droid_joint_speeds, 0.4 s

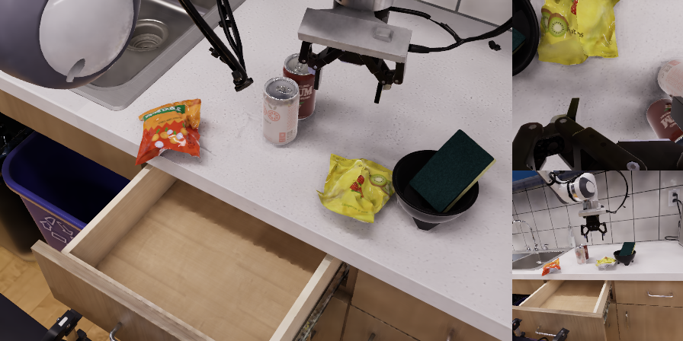R joints -4 30 -5 -92 2 121 -28, 674 -87 316, -3 0 -100, -29 96 1, 87. Camera 17 -383 953, 54 38 -75, 57 -82 0

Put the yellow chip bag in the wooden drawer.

[-0.16, -0.10, 0.00, -0.17, -0.01, 0.10, -0.40, 0.00]
